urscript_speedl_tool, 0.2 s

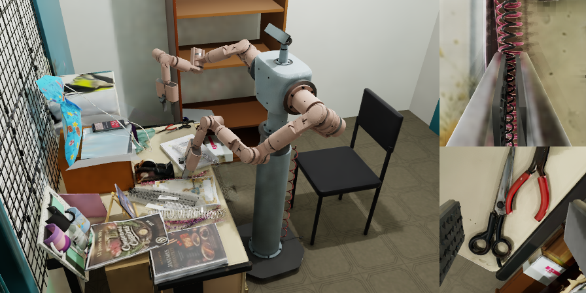R -300 1150 2056, 1 100 0, -77 0 64, 59. L -179 1265 1587, -34 94 -5, -15 0 99, 4. Camera 1292, 0 56 83, 100 0 0

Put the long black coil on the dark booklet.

speedl(in_tool([0.000, 0.000, 0.000, 0.00, 0.00, 0.00]), a=5) # right
rq_move(69) # right
speedl(in_tool([0.006, 0.003, -0.011, -0.01, 0.00, 0.01]), a=5) # left
rq_move(255) # left
